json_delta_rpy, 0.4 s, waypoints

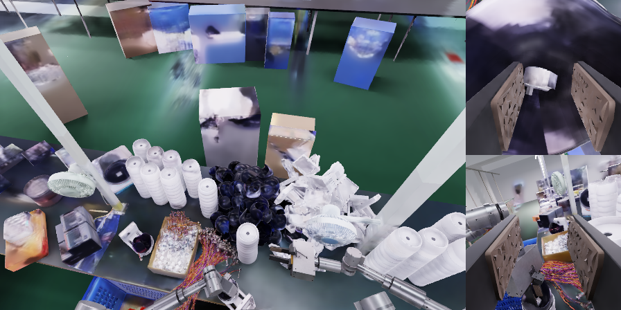R 297 -165 398, 24 97 0, 94 -23 -27, 34. L 234 37 100, -1 -20 -98, -56 -81 17, 34. Camera -66 -12 1433, 66 0 -75, -2 -100 -2

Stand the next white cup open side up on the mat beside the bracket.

{"right": {"position": {"x": 3.8, "y": -0.7, "z": 2.4}, "rotation": {"roll": 0.0, "pitch": 0.3, "yaw": -0.1}, "grip": 0.44}, "left": {"position": {"x": 0.1, "y": 5.0, "z": 30.0}, "rotation": {"roll": -0.2, "pitch": -0.3, "yaw": -0.2}, "grip": 0.41}}
